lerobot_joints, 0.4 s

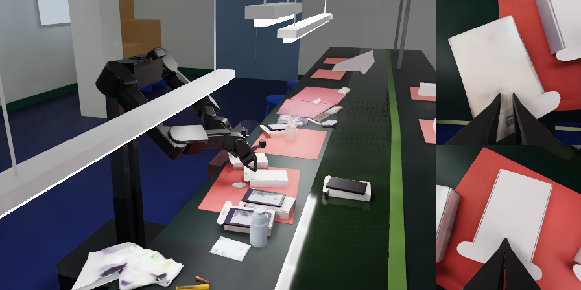R joints -52 9 76 -66 -57 -22 51, 544 44 62, 41 29 -86, 57 -82 -1, 0. L joints 29 -39 -65 108 50 61 -52, 405 207 54, 48 0 -88, 4 -100 1, 20. Camera 1007 -1658 821, -33 88 -34, 94 35 0
{"right_j1.pos": -52.2, "right_j2.pos": 8.5, "right_j3.pos": 75.7, "right_j4.pos": -66.4, "right_j5.pos": -56.7, "right_j6.pos": -21.6, "right_j7.pos": 50.9, "right_grip.pos": 0, "left_j1.pos": 29.1, "left_j2.pos": -38.7, "left_j3.pos": -64.6, "left_j4.pos": 107.8, "left_j5.pos": 50.4, "left_j6.pos": 61.1, "left_j7.pos": -52.4, "left_grip.pos": 20}

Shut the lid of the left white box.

{"right_j1.pos": -53.2, "right_j2.pos": 7.8, "right_j3.pos": 77.5, "right_j4.pos": -69.0, "right_j5.pos": -56.5, "right_j6.pos": -15.2, "right_j7.pos": 49.8, "right_grip.pos": 0, "left_j1.pos": 29.8, "left_j2.pos": -38.7, "left_j3.pos": -64.7, "left_j4.pos": 107.7, "left_j5.pos": 50.5, "left_j6.pos": 61.5, "left_j7.pos": -53.9, "left_grip.pos": 19}
